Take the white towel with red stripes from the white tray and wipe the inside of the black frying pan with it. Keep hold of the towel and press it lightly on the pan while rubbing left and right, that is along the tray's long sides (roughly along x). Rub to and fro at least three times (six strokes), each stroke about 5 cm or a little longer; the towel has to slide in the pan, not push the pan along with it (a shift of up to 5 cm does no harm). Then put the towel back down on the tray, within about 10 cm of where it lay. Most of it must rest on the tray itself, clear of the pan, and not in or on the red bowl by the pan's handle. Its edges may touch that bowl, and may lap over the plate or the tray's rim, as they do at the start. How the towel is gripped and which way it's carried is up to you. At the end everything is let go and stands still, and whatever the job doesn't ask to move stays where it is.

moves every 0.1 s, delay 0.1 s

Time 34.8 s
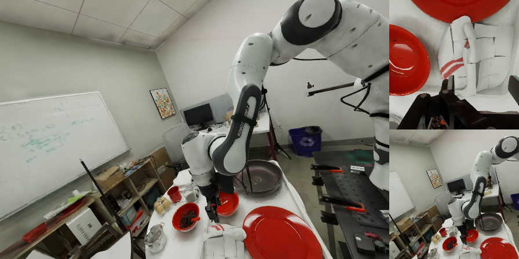C512 R484614351498600502471501404071e582482353

R502505496
R498503498
R495501499
R495501499
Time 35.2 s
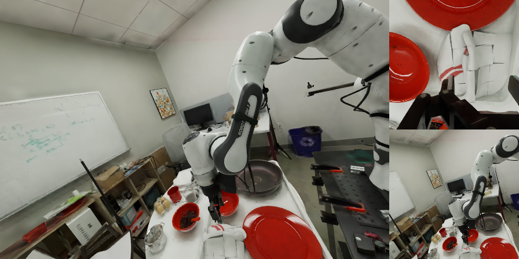C512 R486615350501600500472500404071e582482353

R495501500
R494500500
R495500500
R496500500
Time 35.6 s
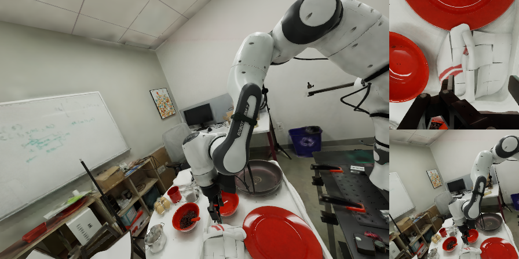C512 R485615350501600500472500404071e582482353

R498500499
hold
hold
hold
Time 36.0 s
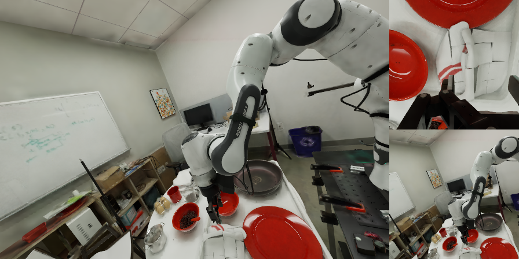C512 R484615350501600500472500404071e581482353

hold
hold
hold
hold
